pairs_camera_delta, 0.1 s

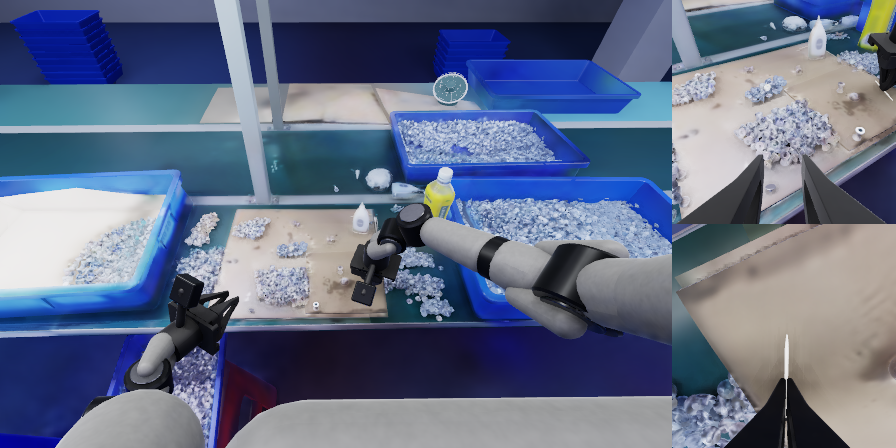R 89 140 796, 1 66 75, -93 -26 25, 1. L -203 143 631, 46 -38 80, 87 35 -34, 23. Base. Camera 690, 1 -70 -71

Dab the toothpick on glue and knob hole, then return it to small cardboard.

R: position x=+1 y=+0 z=-1 rotation rx=+0.0 ry=+0.0 rz=+0.1 grip=-1 | L: position x=+0 y=+0 z=+0 rotation rx=+0.1 ry=-0.1 rz=-0.1 grip=+1
